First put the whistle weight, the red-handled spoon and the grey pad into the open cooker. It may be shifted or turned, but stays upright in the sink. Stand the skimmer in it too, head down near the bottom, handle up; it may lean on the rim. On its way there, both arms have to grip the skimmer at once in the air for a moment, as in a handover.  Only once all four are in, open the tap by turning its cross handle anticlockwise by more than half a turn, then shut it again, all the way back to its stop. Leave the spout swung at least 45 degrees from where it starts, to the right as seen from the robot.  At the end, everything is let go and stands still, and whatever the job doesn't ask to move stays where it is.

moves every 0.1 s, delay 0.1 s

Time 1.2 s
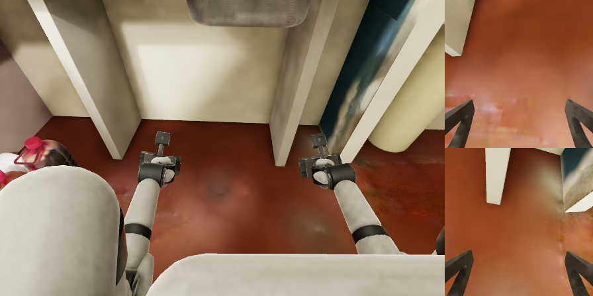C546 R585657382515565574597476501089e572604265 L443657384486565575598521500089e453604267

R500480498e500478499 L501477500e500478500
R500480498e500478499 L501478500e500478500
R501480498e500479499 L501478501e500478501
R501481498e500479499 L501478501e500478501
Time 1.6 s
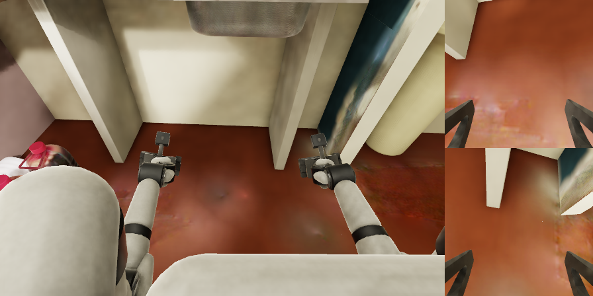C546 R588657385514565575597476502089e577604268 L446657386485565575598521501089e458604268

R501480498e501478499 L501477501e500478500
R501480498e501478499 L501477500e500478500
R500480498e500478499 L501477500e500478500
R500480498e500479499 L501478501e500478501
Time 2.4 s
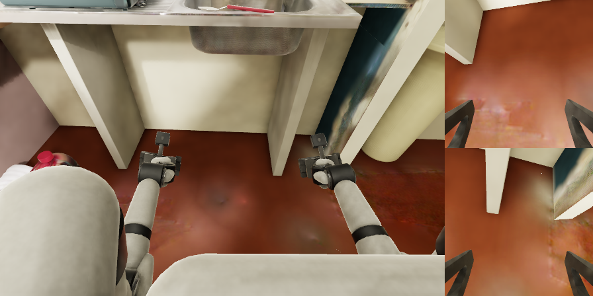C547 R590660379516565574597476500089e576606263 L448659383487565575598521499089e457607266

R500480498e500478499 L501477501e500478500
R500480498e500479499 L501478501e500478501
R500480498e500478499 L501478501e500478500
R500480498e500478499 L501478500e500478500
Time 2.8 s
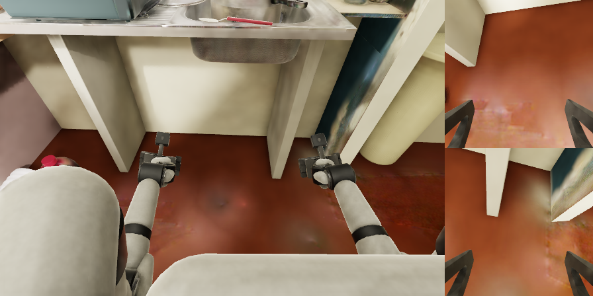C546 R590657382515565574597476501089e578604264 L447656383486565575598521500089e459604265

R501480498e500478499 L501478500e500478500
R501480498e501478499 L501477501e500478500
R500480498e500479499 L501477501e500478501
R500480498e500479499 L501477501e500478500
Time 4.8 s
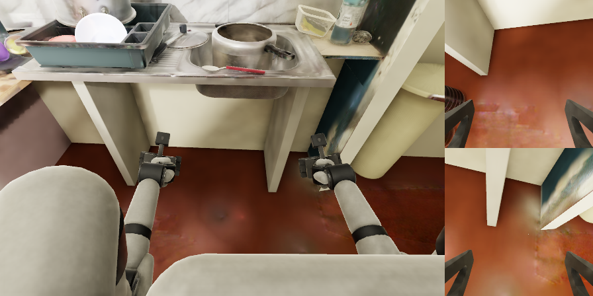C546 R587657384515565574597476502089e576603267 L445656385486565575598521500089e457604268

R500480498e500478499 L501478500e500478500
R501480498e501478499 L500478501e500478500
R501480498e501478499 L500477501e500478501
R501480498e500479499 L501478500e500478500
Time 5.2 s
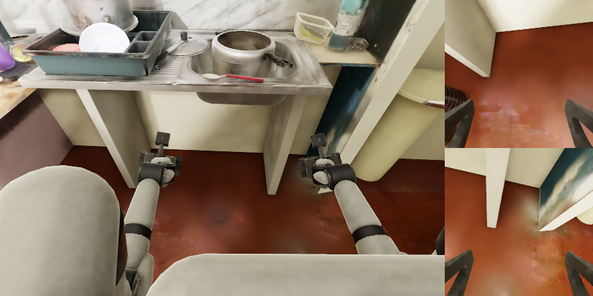C546 R591653382514565574597476502089e580600265 L449652383486565575598521501089e461600266

R500480498e500479499 L501478500e500478500
R500480498e500478499 L500478501e500478500
R500480498e500478499 L500477501e500478501
R501480498e500478499 L501477500e500478500
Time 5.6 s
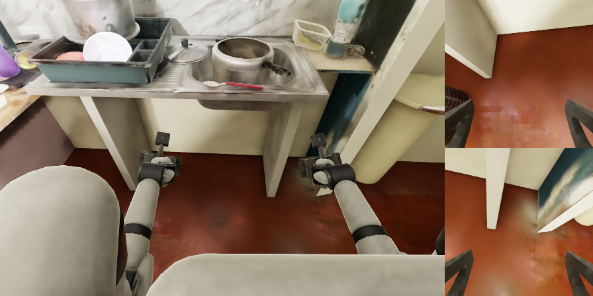C546 R587655384515565574597476501089e576602267 L445654386486565575598521500089e457602268

R501486498e501484499 L501484500e500484500
R501493498e501492499 L500491501e500491501
R500498498e500497499 L500496501e500496501
Re500498499 L501498500e500498500
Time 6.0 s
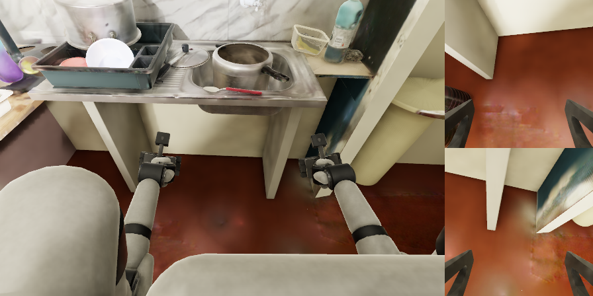C546 R582657382515565574597476502089e571604265 L440657383486565575598521501089e452604266

Re500499500 Le500498500
Re500499500 Le500498500
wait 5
R500492487499496501500 L500491486499503500500
R499485475499492501500 L501482472497507500500
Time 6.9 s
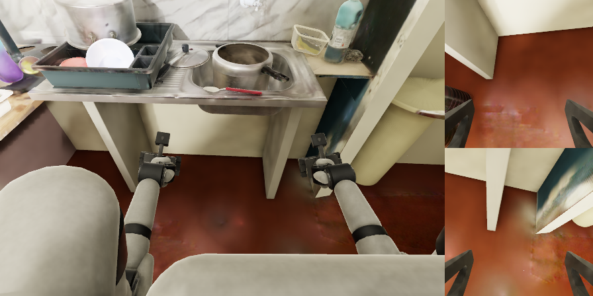C546 R582656382514565575597477503089e572604263 L440655383486564575598521500089e450605264

R501477458498487501500 L500474454495512500500
R501474446496485502500 L501471443493514500500
R497463451496481502500 L504458452492517500500
R489456460495478502500 L511448464492520500500
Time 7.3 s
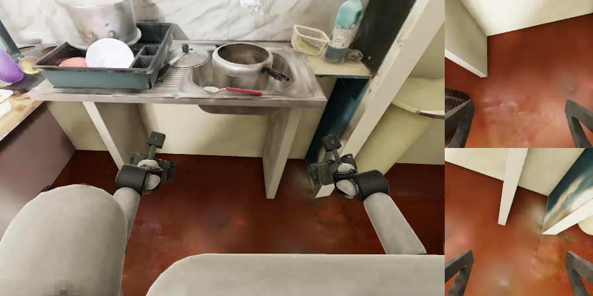C546 R581644366498566575596480521089e584603248 L442643366500569572597519482089e439603250

R484448474496477502500 L516436481493521500500
R481442485497477502500 L517435489492520501500
R479442490496477503500 L519432495493520500500
R480440492496477503500 L517428499495520500500
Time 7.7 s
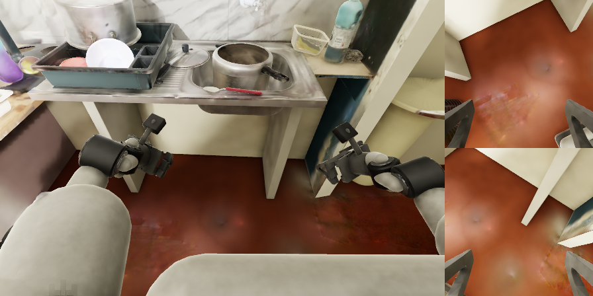C546 R573620356468570564583487555089e600591242 L451615357524578558586512450089e421588252

R480437495497478502500 L517430498494520501500
R480437495498478502500 L517429498494520501500e468427531
R479437494498477503500e525455522 L517427498494520501500e472418527
R481437495498477502500e523451524 L513429499494519501500
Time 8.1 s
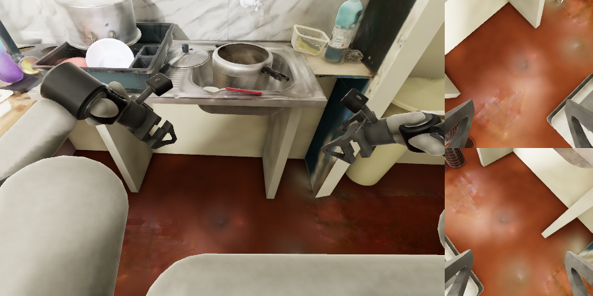C546 R564595353446570547561494579089e609577249 L459587355539583540567504426089e410565264

R483438496497478501500 L512443499496516501500
R484437497498480502500 L508454500498511501500
R486448497499483502500 L504476500498506500500
R490461498499487502500 L500490502e498479498
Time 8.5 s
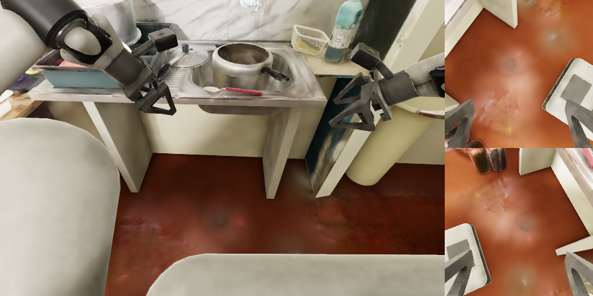C546 R558574351435570529538498592089e615562257 L464571354545585529553500415089e406545269

R495480499499494501500 Le498487497
R499492500 L498499501
L498496503
L498497503
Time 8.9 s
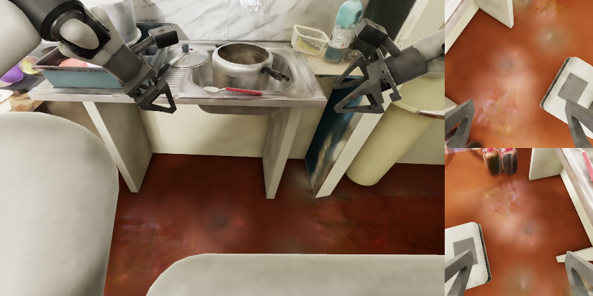C546 R556566351432569523531498595089e616556260 L464571354546585527552499415089e406541269

L499497502
hold
hold
B505500500
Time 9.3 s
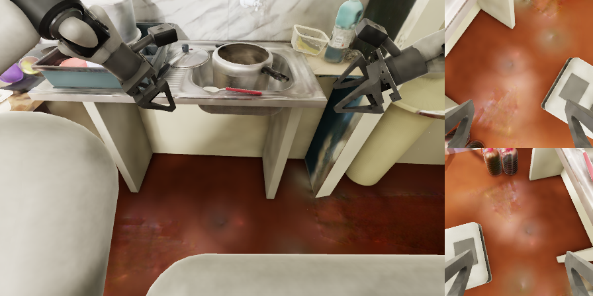C546 R556566351432569523531499595089e616556260 L464570354546585527552499415089e406541269

B510499500
B515499499
B518498499
B519498499
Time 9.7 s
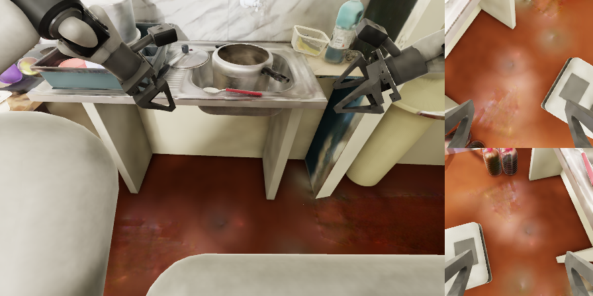C546 R559566351431569522530499596089e621555261 L467570354545585528553499415089e410540267

B519497499
B518497499
B518497498
B518497498
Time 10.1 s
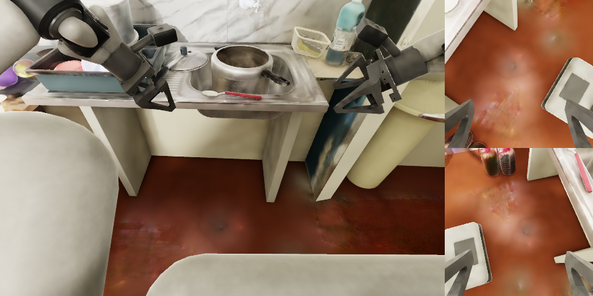C546 R560570350432569523531499595089e620559260 L468573354546585527552499415089e410544269

B519498499
B519498499
B519498499
B519497499
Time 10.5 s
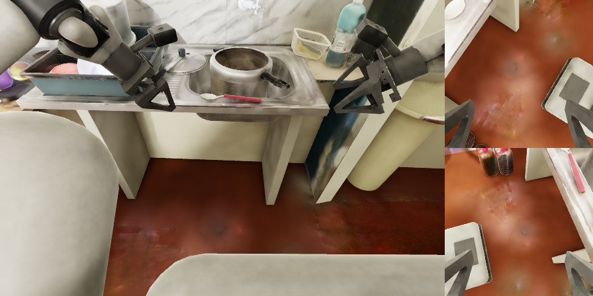C546 R560568353432569523531499595089e620557262 L468571357546585527552499415089e410542271

B518497499
B518497499
B518497498
B519497498
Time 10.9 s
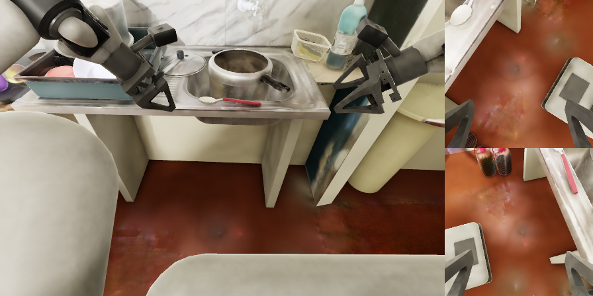C546 R564565353432569523531499595089e625554263 L472569357546585527552499415089e414539271

B519497499
B519498499
B519498499
B519498499
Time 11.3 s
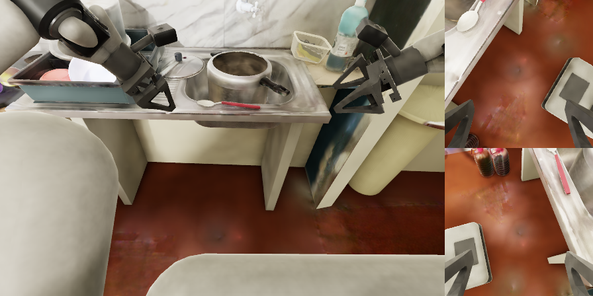C546 R560569352432569523531499595089e620558262 L468572356546585527552499414089e410543271

B519497499
B518497499
B518497498
B518497498
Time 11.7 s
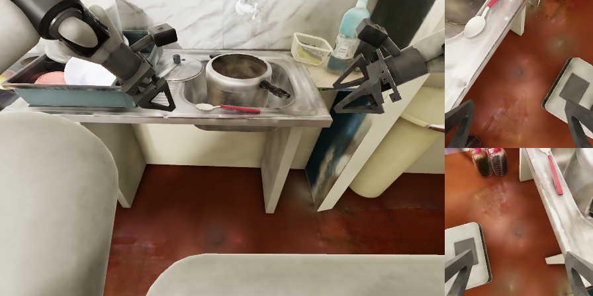C546 R561566352432569523531499595089e621555261 L469569356546585527552499415089e411540270

B519497498
B519497499
B519498499
B519498499
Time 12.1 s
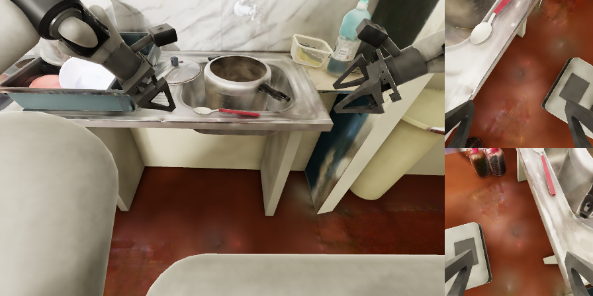C546 R563567353432569523531499595089e623556262 L471570357546585527552499415089e413541271

B519498499
B519497499
B518497499
B518497498
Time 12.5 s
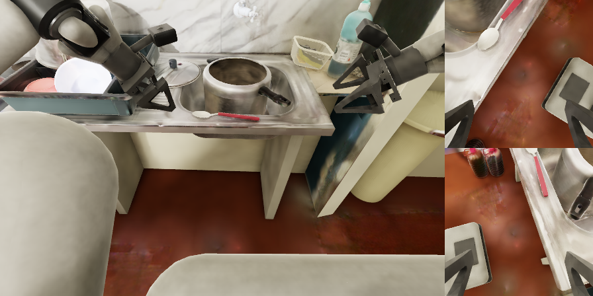C546 R558564351432569523531499595089e618553260 L466567355546585527552499414089e408538270

B518497498
B519497499
B519498499
B519498499
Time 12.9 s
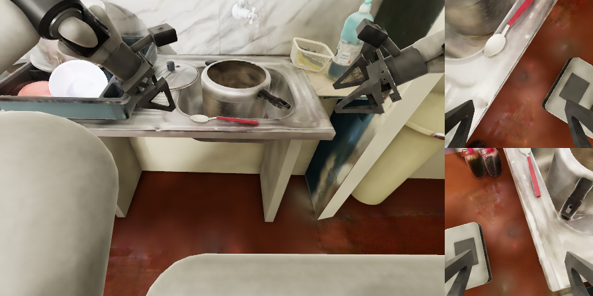C546 R561566355432569523530499595089e622555265 L469569359546585528553499415089e411540273

B519498499
B518497499
B518497498
B518497498
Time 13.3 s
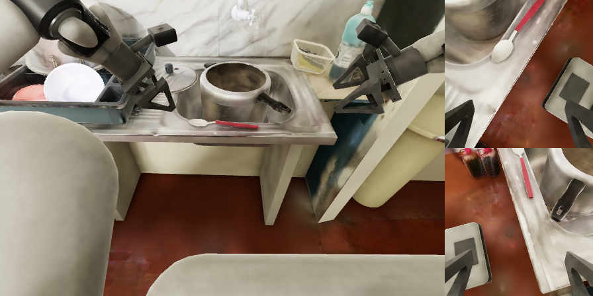C546 R564566349432569523530499595089e624555259 L472570353546585528553499415089e414540267

B519497499
B519497499
B519497499
B519498499
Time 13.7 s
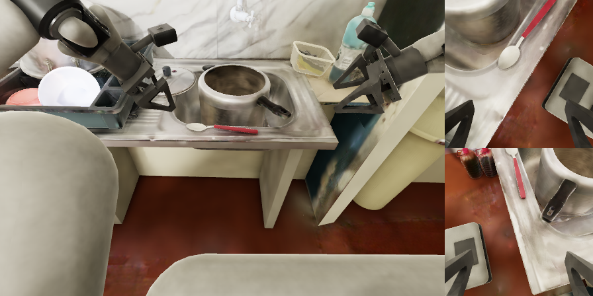C546 R560566353432569523531499595089e620555262 L468569357546585527552499415089e410540271

B519498499
B519498499
B519497499
B518497498
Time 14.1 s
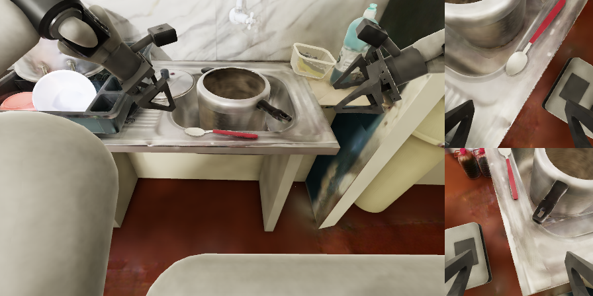C546 R561567354432569523531499595089e621556264 L469570358546585527552499414089e411541273

B518497498
B518497499
B519497499
B519497499
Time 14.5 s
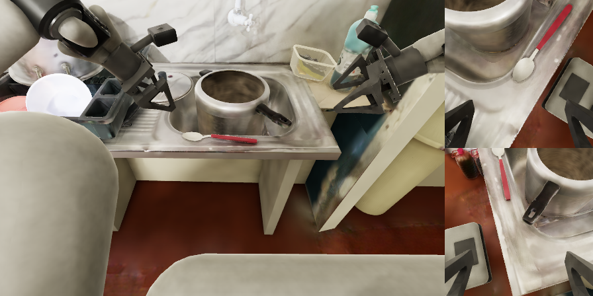C547 R562567347432569523531499595089e623556257 L470570351546585527552499415089e412541265

B519498499
B519498498
B519498498
B519497499
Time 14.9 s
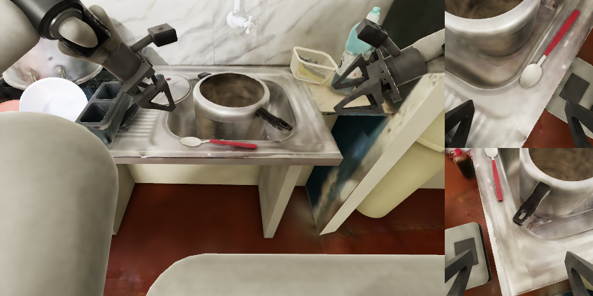C546 R561564352432569522530499595089e622553262 L468567355545585528553499415089e411538269

B518497499
B518497499
B518497499
B519497499
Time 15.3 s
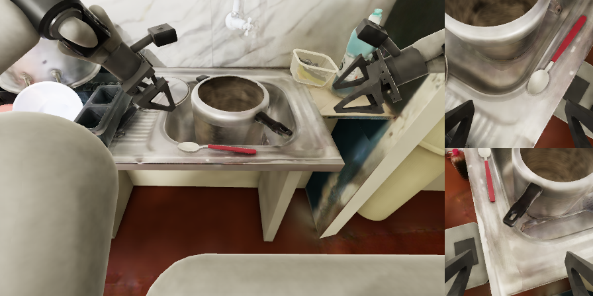C546 R562566352432569523531499595089e622555262 L470569356546585527552499415089e412540271

B519497498
B519498498
B519498499
B519498499
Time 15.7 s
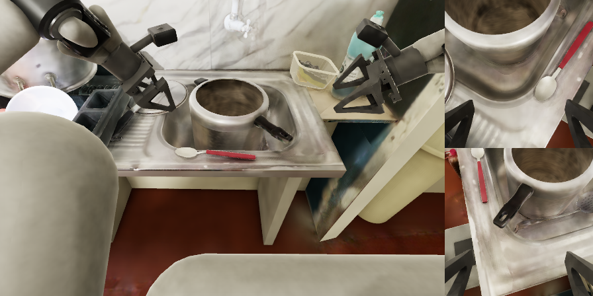C546 R564566350432569523531499595089e625555259 L472569354546585527552499415089e414540268

B519497499
B518497499
B518497498
B518497498
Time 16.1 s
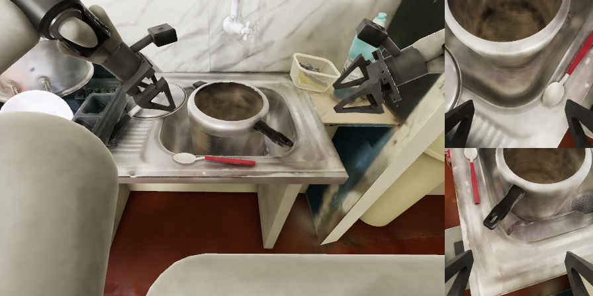C546 R562566353432569523531499595089e623555263 L470570357546585527552499415089e412540271

B519498499
B519498499
B519498499
B519497499
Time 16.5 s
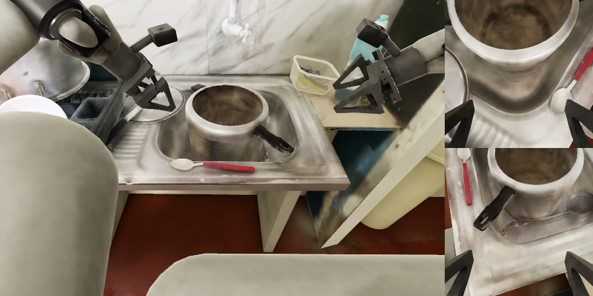C546 R561566353432569524532499595089e620555262 L469569358546585527551499414089e410540273

B518497498
B518497498
B518497499
B519497499
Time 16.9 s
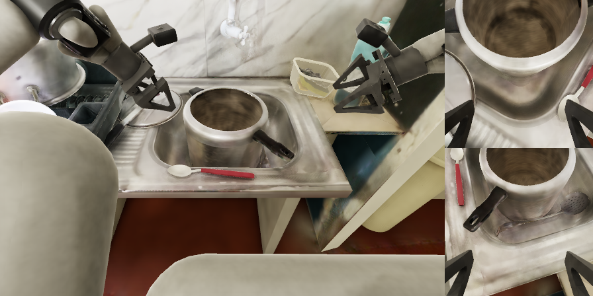C547 R562567350432569523530499595089e623557260 L470571353546585528553499415089e412541268

B519497499
B519498499
B519498499
B519498498
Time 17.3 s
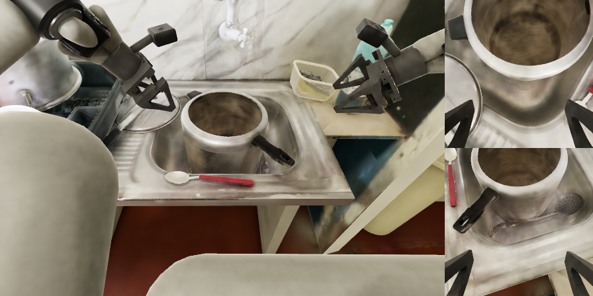C546 R560564354432569523531499595089e620553263 L468568359546585527552499414089e410538273

B519497498
B519497499
B518497499
B518497499
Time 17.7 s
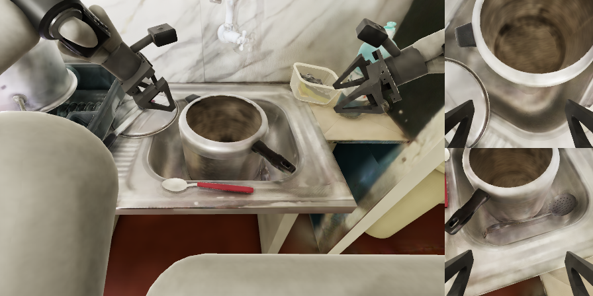C547 R563569350432569523531499595089e623558259 L471572353546585527552499415089e413543268

B518497499
B519498499
B519498499
B519498498
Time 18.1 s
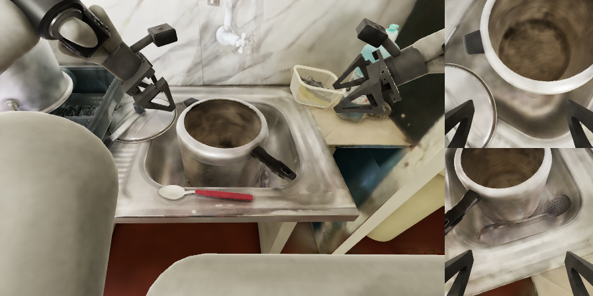C547 R561571349432569523531499595089e621560259 L469575354546585527552499414089e411545268

B519497498
B519497499
B514498499
B509498499
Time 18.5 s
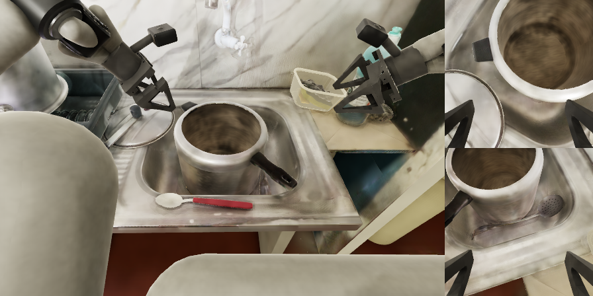C546 R561565352432569523531499595089e621554261 L469568356546585527552499414089e410539270

hold
hold
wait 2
R498498514498502494500 L490503507498504506493
R496496528495504487500 L479506514496507511493
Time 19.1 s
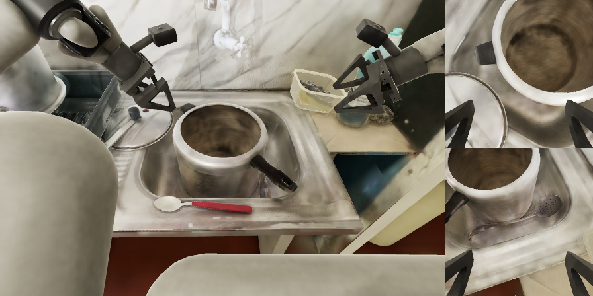C547 R562572349432571519530504595089e622553262 L471574354544586524549499413086e414540269

R498483548495506478500 L464502523495511518484
R496471564497507473500 L458499531495516522488
R493476570493506471500e438444574 L461501532493517522482
R493480574492506469500e419439572 L464504531493517521488
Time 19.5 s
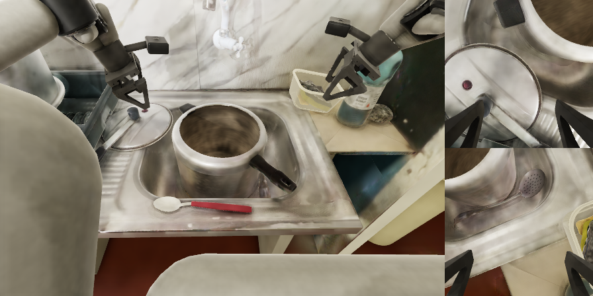C547 R564572365454587516540504592089e615539277 L454578363522597511535503406067e418532273

R512488566495505474500e429453553 L473503525494514517488
R528496556497502481500e441471537 L481503518495510512495e518487518
R530505536498501490500e463487521 L494501509497505506500e513483509
R526514518498501495500 L500494505
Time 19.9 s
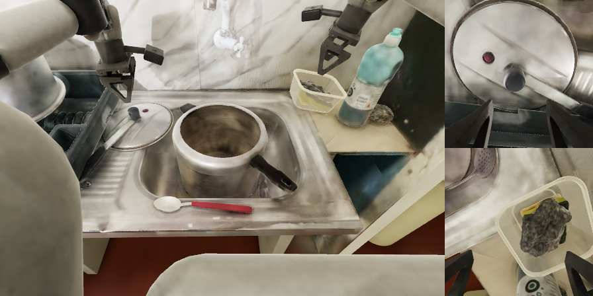C547 R574572390483598510547500588089e592525296 L441583370500600498518498402052e425530282

R510507508 L504491504
R499500503 L503497501
R495497501 L503499500
R497497501 L502499501
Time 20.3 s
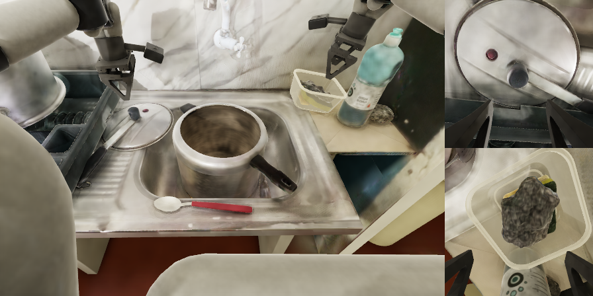C547 R578575391485599508548500588089e589525298 L442581372499600500517500402052e426528282

R498497501
R498498501
R499498501
R500498501
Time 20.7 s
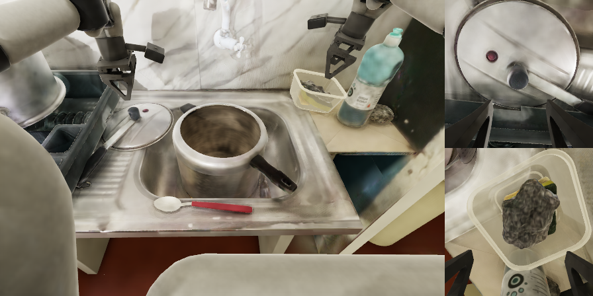C547 R578574391485599508547500588089e588526298 L443581372500600500517500401052e426528283

hold
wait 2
R499510505 L499511500
R497521509500501500500 L498524501
R496532509 L498534499
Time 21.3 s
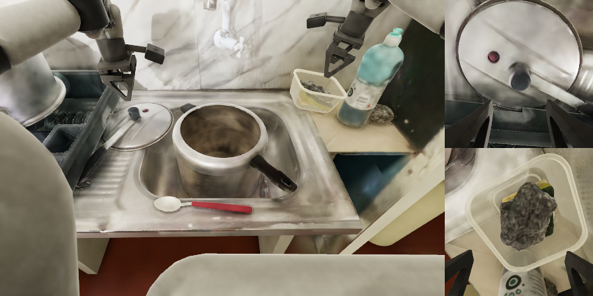C547 R577575393485598509547499588089e587526299 L442583372500600501517501402052e426529283

R495536507 L499535499499501499500e502505502
R496532505e490508506 L498530499e503501502
R496528504e492506504 L499524499
R496525502 L501509502501500501493
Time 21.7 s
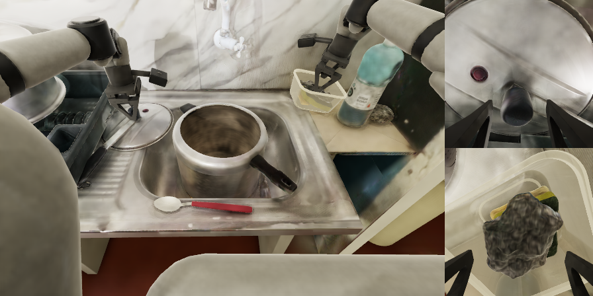C547 R576589395486599508548500588089e583532302 L442597372501600500517499401052e426532284

R495522502 L500503500500500501493
R497513502501501501493 L499501499500500501486
R501508500500501500493 L499500499500500500486
R502502500500501500486 L498500499500500501486
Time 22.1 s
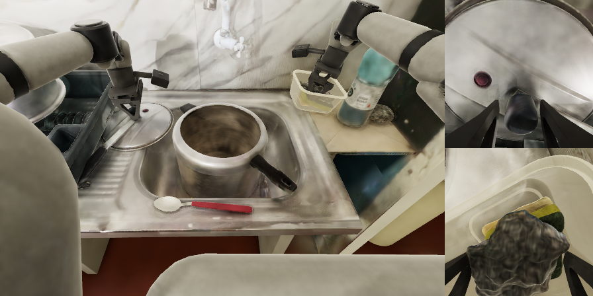C547 R574595396485598509547499588084e582534303 L443598373501600501517501401036e427533284

R502500500500501500486 L497501499500500501486
R502499500500501500486 L498500499500500500486
R502499500500501500486 L499500499499500500493
R501499500500500500493 L500501499499500500493
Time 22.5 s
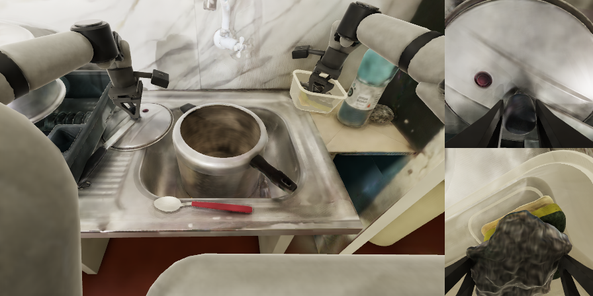C547 R574596396485598509547500588075e582535303 L443598373501600501517501401031e427533284

R501500500500500500493 L500500499500500500493
R501499500500500500493
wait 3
R502487499 L500494499
R504474498 L500488499
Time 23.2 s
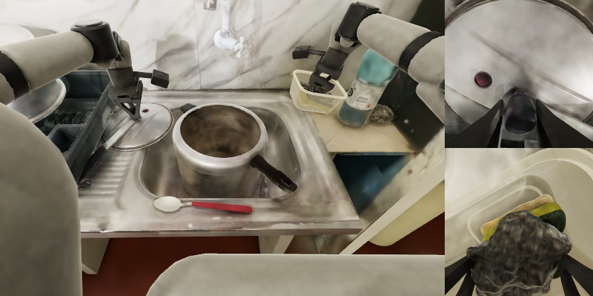C547 R575596396485598509548500588075e582534303 L443598373501600501517501401031e427533284

R501455494 L501482501
R498443490 L501477502
R481453476501496501490 L500469503
R467469463501493502490 L500464502e505476498
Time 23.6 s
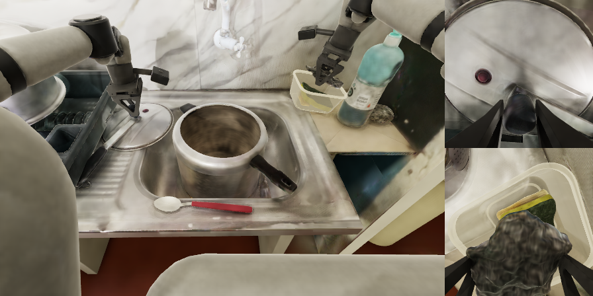C547 R573579393484598509547499588075e586527300 L443595372501600500516500401031e427531284

R461489455501491503490e530482475 L501463502e506474498
R462502454501491503490e525489478 L500462505
R461503453501490503490 L500475505
R460503454501490503490 L501488503
